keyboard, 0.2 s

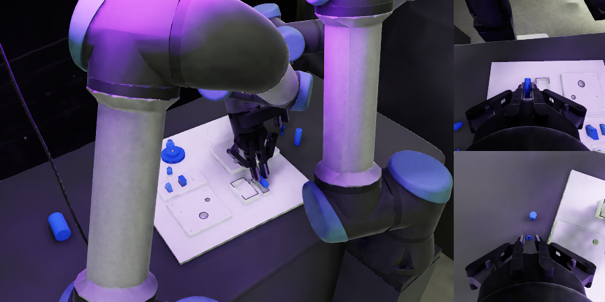R 145 782 1045, 20 97 -15, -62 0 -78, 25. L 76 776 827, 25 88 -40, -85 0 -52, 13. Camera 835, 0 65 76, 100 0 0

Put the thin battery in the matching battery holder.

L> f2 x13
